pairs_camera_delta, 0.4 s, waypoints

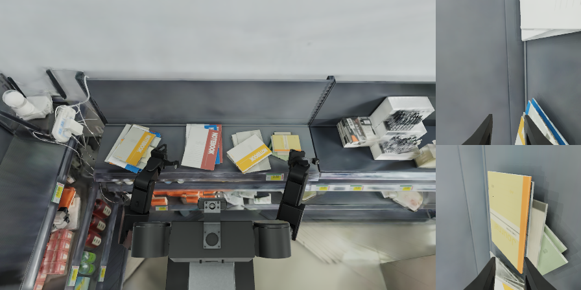R 383 40 1325, -3 -44 90, -1 90 44, 26. L -263 16 1268, 20 -64 74, -9 74 67, 29. Camera 1238, 3 -50 -87

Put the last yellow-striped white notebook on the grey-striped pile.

R: rotation rx=+0.0 ry=-0.1 rz=+0.0 grip=+1 | L: position x=-113 y=-31 z=+31 rotation rx=-9.7 ry=-2.8 rz=+0.4 grip=+1
